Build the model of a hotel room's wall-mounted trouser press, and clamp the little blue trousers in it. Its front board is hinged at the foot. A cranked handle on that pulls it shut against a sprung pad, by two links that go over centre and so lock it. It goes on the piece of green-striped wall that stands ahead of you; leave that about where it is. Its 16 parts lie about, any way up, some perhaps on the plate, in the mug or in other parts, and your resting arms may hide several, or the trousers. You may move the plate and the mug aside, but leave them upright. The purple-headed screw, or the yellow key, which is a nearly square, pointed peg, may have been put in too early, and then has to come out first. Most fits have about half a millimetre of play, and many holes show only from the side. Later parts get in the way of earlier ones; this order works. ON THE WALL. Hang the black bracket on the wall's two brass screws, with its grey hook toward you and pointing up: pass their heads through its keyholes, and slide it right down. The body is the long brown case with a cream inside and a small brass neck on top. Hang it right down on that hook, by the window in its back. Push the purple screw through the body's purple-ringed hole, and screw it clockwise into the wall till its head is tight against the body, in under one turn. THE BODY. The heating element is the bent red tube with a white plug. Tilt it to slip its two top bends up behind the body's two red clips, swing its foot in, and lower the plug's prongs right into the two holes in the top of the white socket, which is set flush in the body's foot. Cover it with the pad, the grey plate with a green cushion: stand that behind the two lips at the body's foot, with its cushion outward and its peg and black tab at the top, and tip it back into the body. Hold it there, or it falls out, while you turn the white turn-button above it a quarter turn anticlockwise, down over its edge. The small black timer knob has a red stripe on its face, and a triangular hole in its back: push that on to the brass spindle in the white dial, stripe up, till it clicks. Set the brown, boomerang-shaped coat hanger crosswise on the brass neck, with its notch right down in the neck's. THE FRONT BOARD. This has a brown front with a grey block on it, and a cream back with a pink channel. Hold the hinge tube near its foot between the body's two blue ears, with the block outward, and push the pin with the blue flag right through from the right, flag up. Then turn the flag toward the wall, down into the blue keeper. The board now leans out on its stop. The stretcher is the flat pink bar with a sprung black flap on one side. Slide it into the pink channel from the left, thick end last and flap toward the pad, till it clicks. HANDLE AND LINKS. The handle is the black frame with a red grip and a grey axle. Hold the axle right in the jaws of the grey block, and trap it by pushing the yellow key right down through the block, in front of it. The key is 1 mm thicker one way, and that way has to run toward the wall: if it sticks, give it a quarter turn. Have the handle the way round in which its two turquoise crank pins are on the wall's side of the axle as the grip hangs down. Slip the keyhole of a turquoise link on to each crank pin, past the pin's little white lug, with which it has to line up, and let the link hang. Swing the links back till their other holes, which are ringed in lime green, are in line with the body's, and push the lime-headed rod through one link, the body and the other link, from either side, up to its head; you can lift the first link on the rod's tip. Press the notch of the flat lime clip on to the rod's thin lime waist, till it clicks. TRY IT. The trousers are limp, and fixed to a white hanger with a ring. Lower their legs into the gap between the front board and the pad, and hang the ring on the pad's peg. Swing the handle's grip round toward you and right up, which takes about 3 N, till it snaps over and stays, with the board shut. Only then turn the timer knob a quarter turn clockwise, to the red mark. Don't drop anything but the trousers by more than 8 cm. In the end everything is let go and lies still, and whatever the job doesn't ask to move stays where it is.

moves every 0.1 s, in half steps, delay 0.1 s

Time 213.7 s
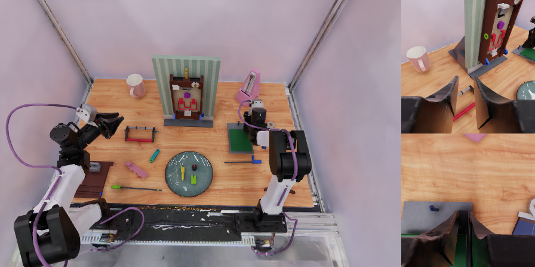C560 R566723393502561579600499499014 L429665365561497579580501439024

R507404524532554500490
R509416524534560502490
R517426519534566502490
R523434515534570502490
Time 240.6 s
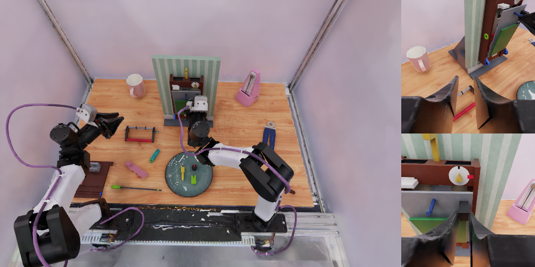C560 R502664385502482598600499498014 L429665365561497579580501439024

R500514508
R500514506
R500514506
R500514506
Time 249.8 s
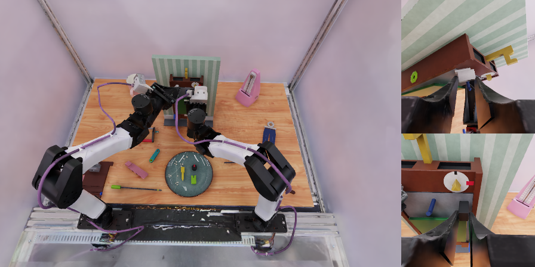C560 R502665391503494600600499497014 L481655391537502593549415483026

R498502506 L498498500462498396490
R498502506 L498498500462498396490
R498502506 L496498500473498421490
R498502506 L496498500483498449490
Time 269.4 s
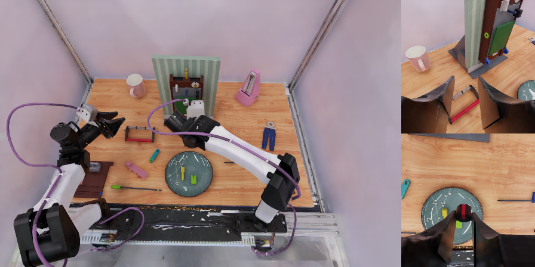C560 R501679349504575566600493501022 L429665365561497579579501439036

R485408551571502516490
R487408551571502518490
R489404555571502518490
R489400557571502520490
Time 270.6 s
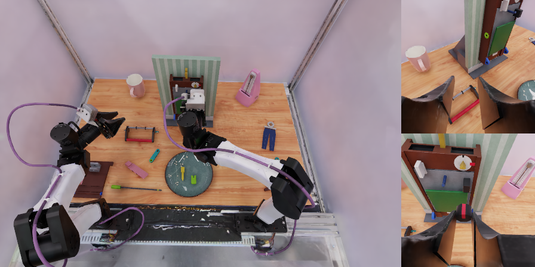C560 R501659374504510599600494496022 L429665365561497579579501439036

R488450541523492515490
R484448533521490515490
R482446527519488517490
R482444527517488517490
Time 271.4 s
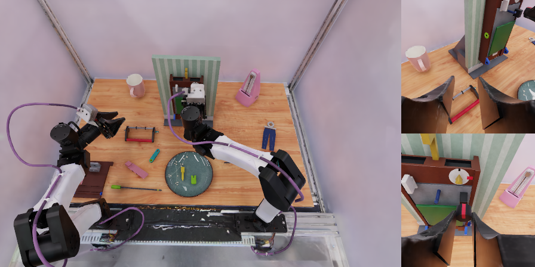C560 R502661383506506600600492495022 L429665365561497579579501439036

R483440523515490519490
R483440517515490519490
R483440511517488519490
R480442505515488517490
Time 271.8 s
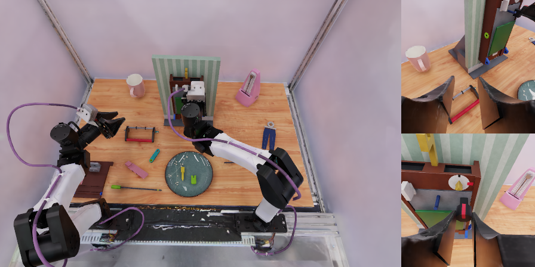C560 R502660385506506600600493494022 L429665365561497579579501439036

R482444505515490517490
R484446505515490517490
R484446505515490517490
R486448505515492517490
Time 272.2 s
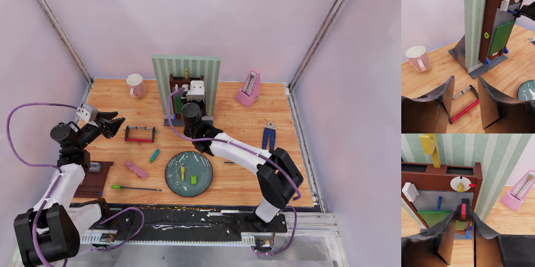C560 R501659386504505600600494496022 L429665365561497579579501439036

R490452503513494513490
R496462500509496512490
R500476498506498506490
R504488496
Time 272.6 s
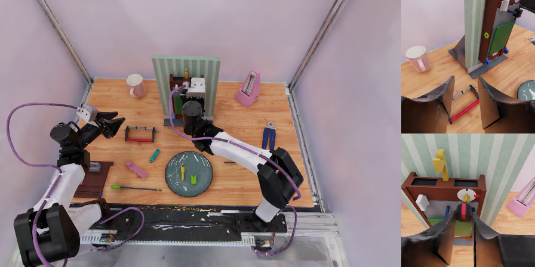C560 R499655387501500600600500499022 L429665365561497579579501439036

R506492496
R506496496
R504500496
R502506498
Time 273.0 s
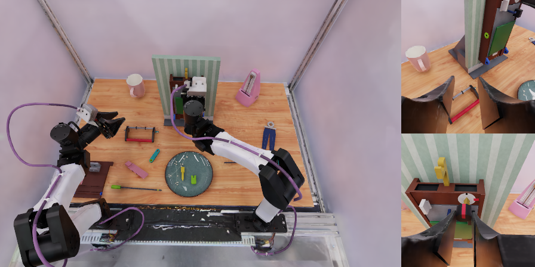C560 R499652386501498600600502499022 L429665365561497579579501439036

R502512498
R502512498
R502512498
R502512498
R502512500
R500512498
R500512498
R500512500
R502510500
R500508500
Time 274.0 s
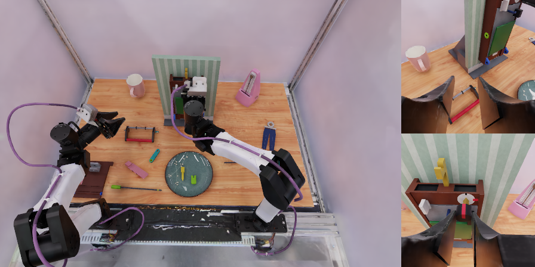C560 R499652386501498600600501499022 L429665365561497579579501439036

R500506500
R500504500
R500504500
R500504506496502500490
R503502512
R505500516
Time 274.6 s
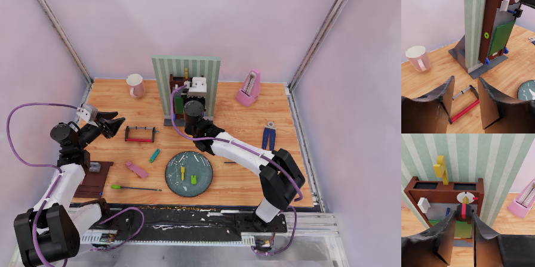C560 R499653386501499600600500499022 L429665365561497579579501439036

R503494514
R499490512
R493488510500500506490
R492488508502500506490
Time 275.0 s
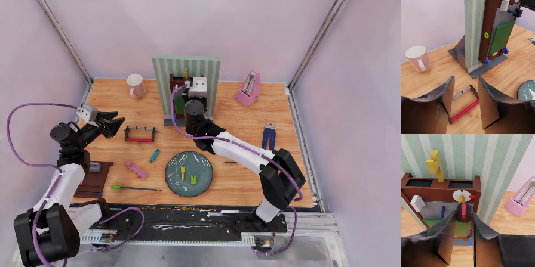C560 R501655387502501600600498498022 L429665365561497579579501439036

R492486508502500506490
R492484508502500508490
R492486508502500506490
R496496506
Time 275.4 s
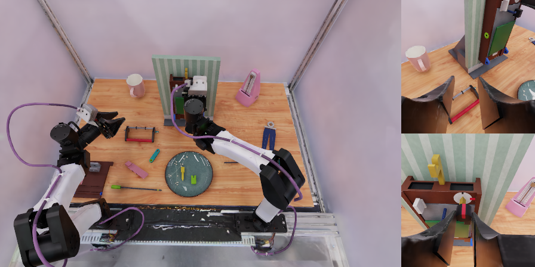C560 R500653387502501600600500498022 L429665365561497579579501439036

R498506504
R498508502
R500504500
hold
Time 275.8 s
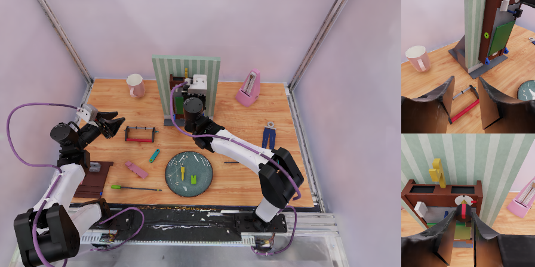C560 R500653388502500600600501498022 L429665365561497579579501439036

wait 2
R500500502
R500500504
R500500506
R500500508
R498500508
R499498510
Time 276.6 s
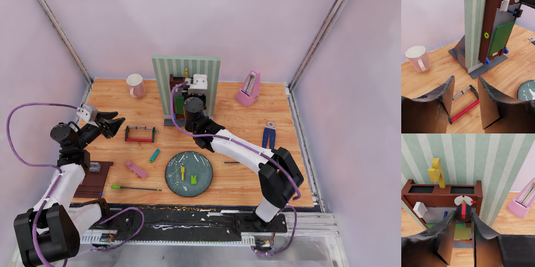C560 R500653389502501600600501498022 L429665365561497579579501439036

R501498512
R501498512
R501500510
R500500506
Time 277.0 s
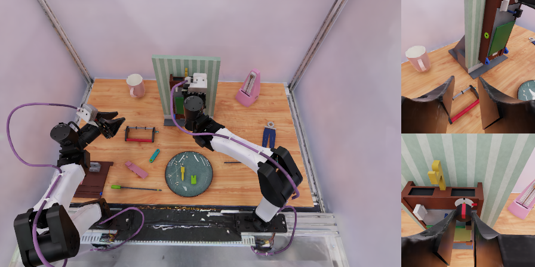C560 R500653390502501600600501498022 L429665365561497579579501439036

R500500504
R500500504
R500500504
hold
hold
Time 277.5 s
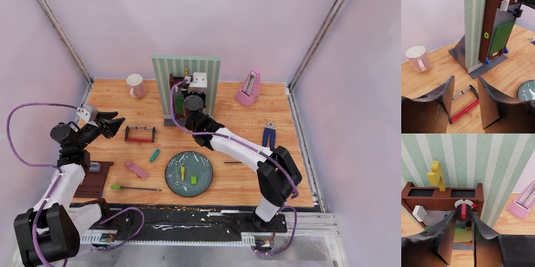C560 R500653390502501600600501498022 L429665365561497579579501439036

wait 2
R500500504
R500500508
R501500512
R501500514
R500500508
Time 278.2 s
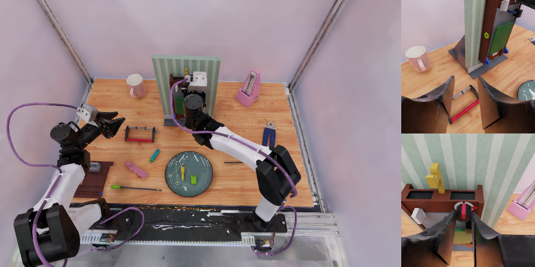C560 R500653391502501600600501498022 L429665365561497579579501439036

R500500508
R500500508
R500500508
R500500508
R500500508
R500500508
R500500508
R501500510
R501500514
R501500514
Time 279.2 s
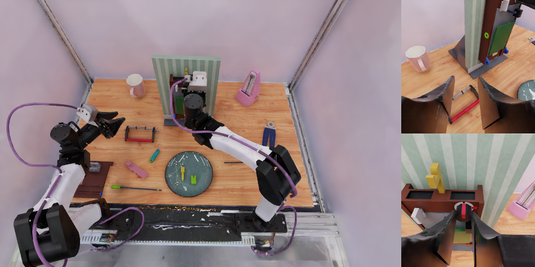C560 R500653391502501600600501498022 L429665365561497579579501439036

R501500514
R501500514
R501500514
R501500514
R501500514
R501500514
R501500514
R498500508
R496500502
R496500500
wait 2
R496500500500500500517
R496502498500500500517
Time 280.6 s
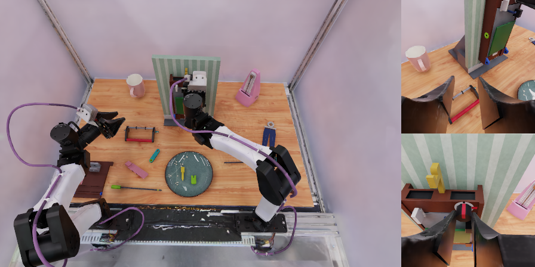C560 R500653391502501600600500498023 L429665365561497579579501439036

R496502498500500500516
hold
R500496496
R500496496
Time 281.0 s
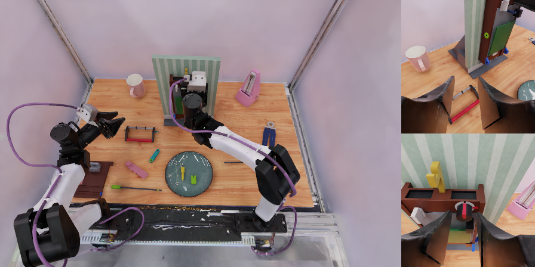C560 R500654392502502600600500498038 L429665365561497579579501439036

R500496496
R500496496
R500496498
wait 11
R501498482
R500498464
R503498448
R502502434
R510514421494498496500
R521526417490496495500
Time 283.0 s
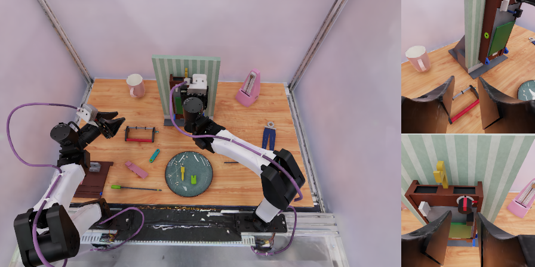C560 R499651386501500600600501499038 L429665365561497579579501439036

R539540414483494489500
R551548415477492485500
R553556417473490482500
R556568423467486478500
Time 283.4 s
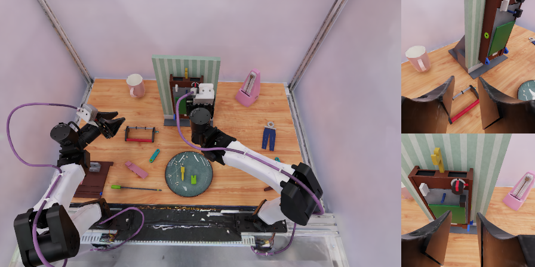C560 R505650374498504600600500502038 L429665365561497579579501439036

R556580427462482474500
R554586433460480472500
R560592436458480470500
R565594440456478468500
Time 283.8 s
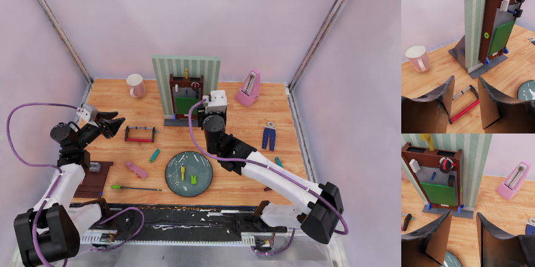C560 R514652363491515599599494510038 L429665365561497579579501439036

R563592446458480470500
R565594446458478468500
R565596442456476468500
R557592449458476468500
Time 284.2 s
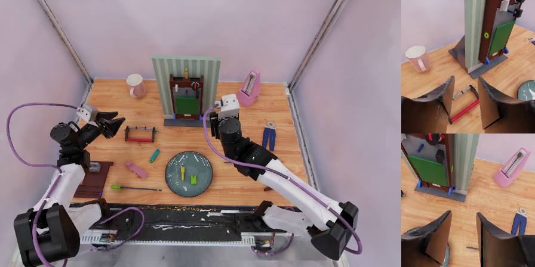C560 R524657356486528595598489518038 L429665365561497579579501439036

R561590446456476468500
R561590444456472468500
R555586449458474470500
R557582447458472470500
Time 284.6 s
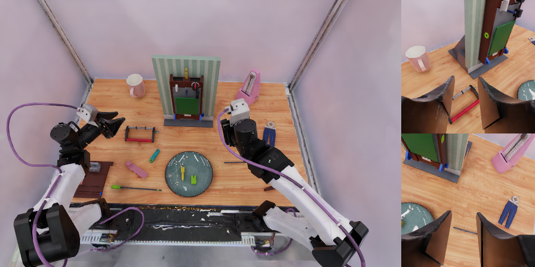C560 R535662351482543588595482527038 L429665365561497579579501439036

R557584443456470470500
R551578449458472474500
R557574447456472474500
R555570445457468476500
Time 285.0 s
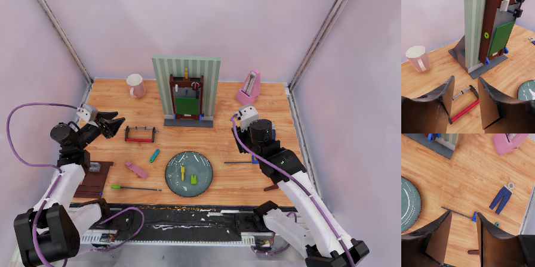C560 R546669345482558580590477537038 L429665365561497579579501439036

R547562449461470478500
R549556447463468480500
R549550447463466480500
R543544453465468484500
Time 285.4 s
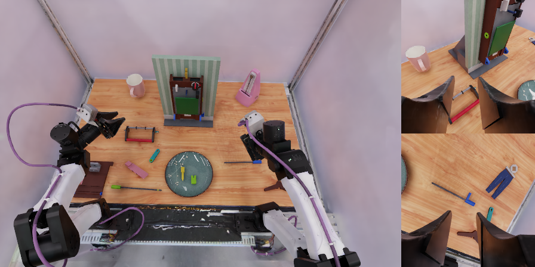C560 R556676339483572567584476548038 L429665365561497579579501439036

R551544453463470484500
R549546451463466484500
R544546455463468486500
R549550451463468486500
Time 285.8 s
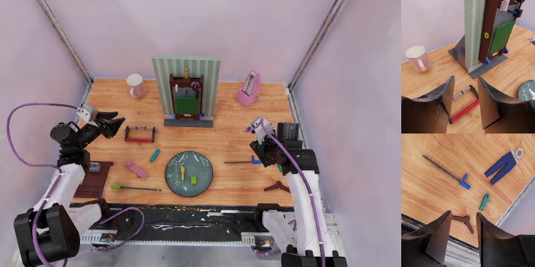C560 R566680334485582556578475557038 L429665365561497579579501439036

R547548451463466486500
R544544455465468490500
R549548453463470490500
R549550451463468490500
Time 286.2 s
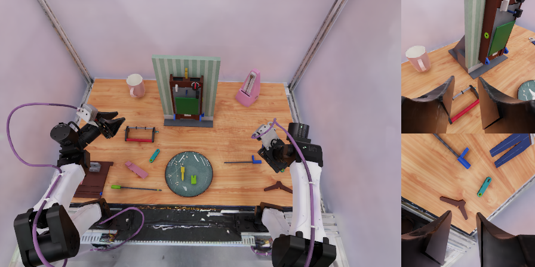C560 R576687329488591541571479568038 L429665365561497579579501439036

R547548451465470490500
R549556449463470490500
R551564445459470488500
R553572441457474488500
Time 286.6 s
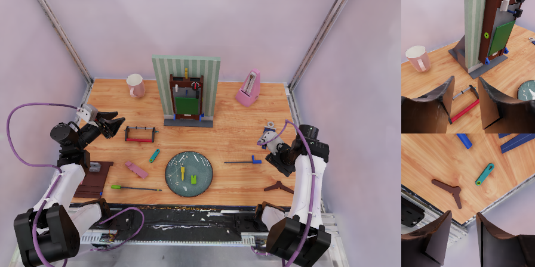C560 R585691325492595530562481576038 L429665365561497579579501439036

R548584437455476491500
R545584439459478492500
R539580448465480492500
R532570456470482494500
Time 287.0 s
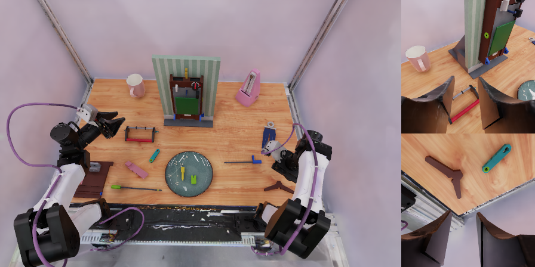C560 R594700320497599515555489583038 L429665365561497579579501439036

R518554465476484497500
R510550469480488499500
R504550468480492503500
R500552466480494503500
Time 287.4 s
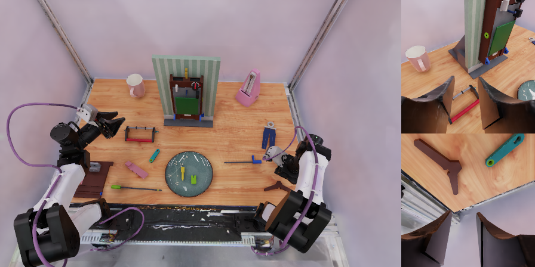C560 R599705318502599510549490586038 L429665365561497579579501439036

R498550466480494505500
R494546468482496505500
R494544468482496507500
R492544466482496507500
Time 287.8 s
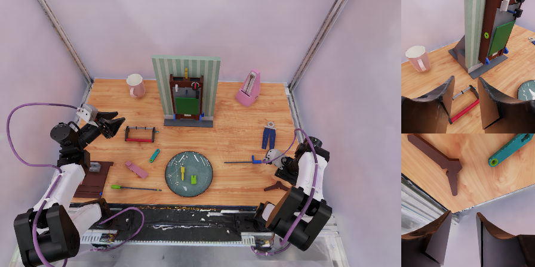C560 R600708318503600508548491588038 L429665365561497579579501439036

R492544464480496507500
R488538467482496507500
R486532467482498507500
R484530469482498509500
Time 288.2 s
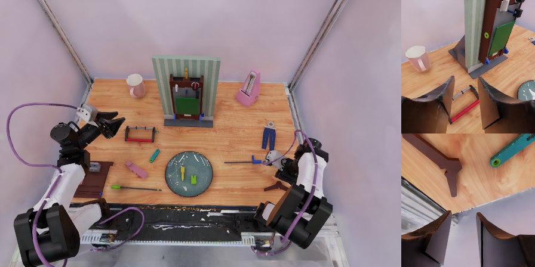C560 R602711317504600507547492588038 L429665365561497579579501439036

R484528467482500509500
R482528467483500511500
R482528467482498509500
R482524469484498509500
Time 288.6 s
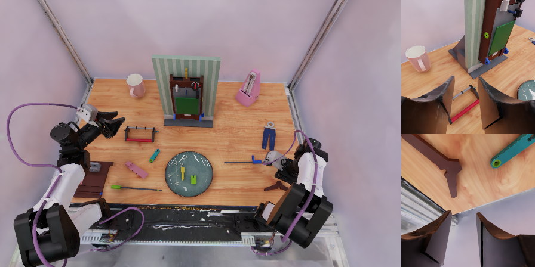C560 R601712317503600506547493588038 L429665365561497579579501439036

R487516475488500507500
R491506484494500504500
R495500490
R496500494
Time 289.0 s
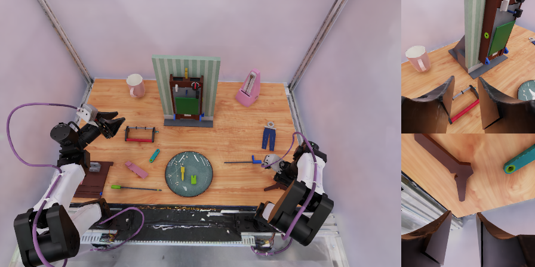C560 R600714314501600501546499589038 L429665365561497579579501439036

R498500496
hold
hold
hold
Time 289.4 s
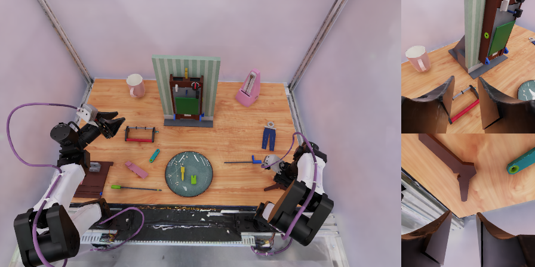C560 R600714313500600500546500589038 L429665365561497579579501439036

R500520500
R500538500
R502550502500502498500
R509546510
R513536517508502494500
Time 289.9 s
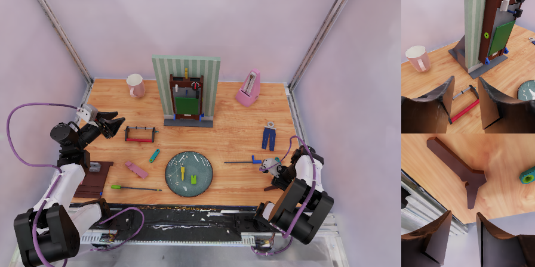C560 R598720311498600497546504589038 L429665365561497579579501439036

R515528521510502493500
R513518519510502493500
R513516519508502496500
R511516517506502496500
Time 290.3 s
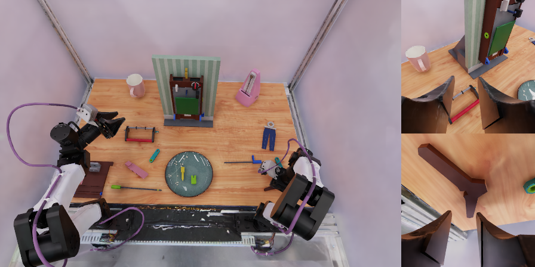C560 R598724311499600498546503589038 L429665365561497579579501439036

R511518515506502496500
R509520514506502496500
R509518514506502496500
R509510514506502496500
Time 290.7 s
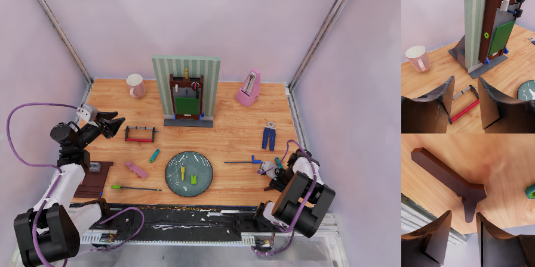C560 R598727311499600498546503589038 L429665365561497579579501439036

R509506516506502496500
R509502514506502496500
R507502512504502498500
R507500510
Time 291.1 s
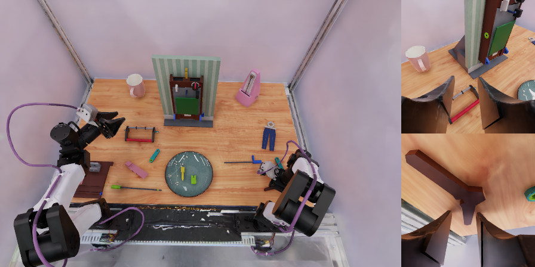C560 R599728312499600498546502589038 L429665365561497579579501439036

R507500510
R507500510
R507498510
R504498508
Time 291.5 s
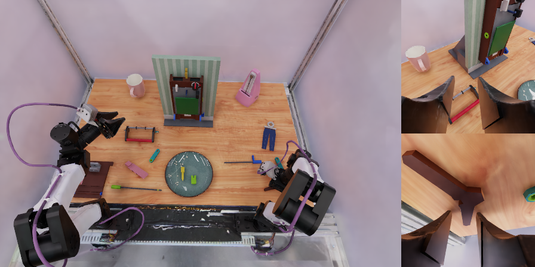C560 R599728312500600499546501589038 L429665365561497579579501439036

R502498506
R502498504
R502498504
R502498504
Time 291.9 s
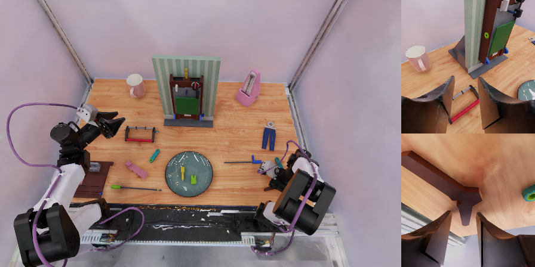C560 R599728312500600499547501588038 L429665365561497579579501439036

R502498504
R502498504
R502498504
R502498504
R502498504
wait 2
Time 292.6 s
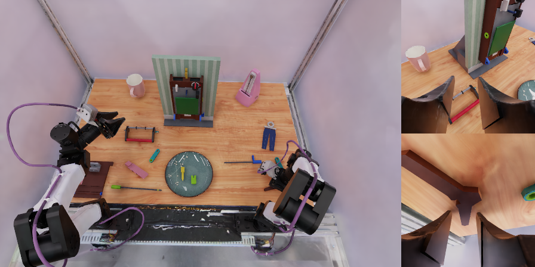C560 R600728313500600499547501588038 L429665365561497579579501439036

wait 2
R500498502502500500462
R500498502502500500462
R500498500502500500474
R500498500502500500485
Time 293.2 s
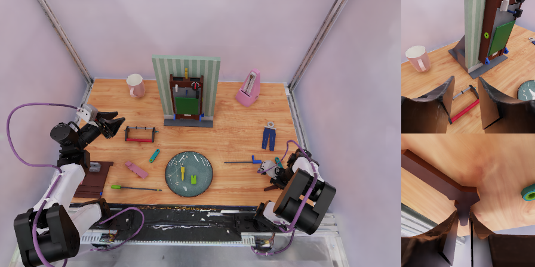C560 R600728313500600499547501588016 L429665365561497579579501439036

R500498500502500500485
R500498500502500500485
hold
hold
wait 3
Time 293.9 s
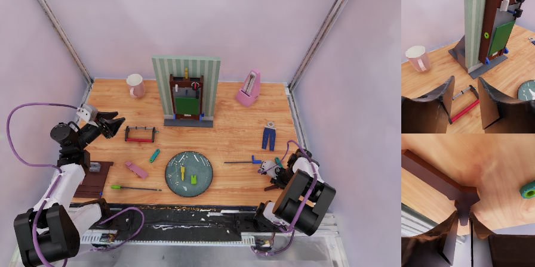C560 R600728313501600500548499588016 L429665365561497579579501439036

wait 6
R498480500
R498458498
R498438498
R498426500
R480426505504506500490
